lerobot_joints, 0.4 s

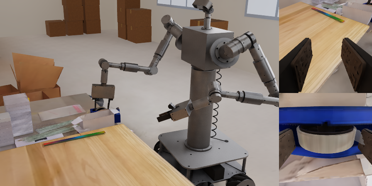R joints 140 -115 -55 -66 -18 95 98, 570 -254 108, 12 -2 -99, -98 15 -12, 78. L joints 113 102 -82 -128 -37 41 34, 389 319 255, 72 -52 -46, -62 -79 -7, 35. Camera 980 1615 908, -32 -88 -34, -94 34 0
{"right_j1.pos": 139.8, "right_j2.pos": -114.8, "right_j3.pos": -54.8, "right_j4.pos": -65.9, "right_j5.pos": -18.4, "right_j6.pos": 95.3, "right_j7.pos": 97.7, "right_grip.pos": 100, "left_j1.pos": 113.2, "left_j2.pos": 101.5, "left_j3.pos": -82.0, "left_j4.pos": -128.1, "left_j5.pos": -36.5, "left_j6.pos": 41.1, "left_j7.pos": 34.1, "left_grip.pos": 45}

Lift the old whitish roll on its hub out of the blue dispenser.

{"right_j1.pos": 139.7, "right_j2.pos": -114.8, "right_j3.pos": -54.7, "right_j4.pos": -65.3, "right_j5.pos": -18.5, "right_j6.pos": 94.7, "right_j7.pos": 97.8, "right_grip.pos": 100, "left_j1.pos": 113.0, "left_j2.pos": 101.6, "left_j3.pos": -82.1, "left_j4.pos": -128.1, "left_j5.pos": -36.3, "left_j6.pos": 41.1, "left_j7.pos": 34.1, "left_grip.pos": 43}
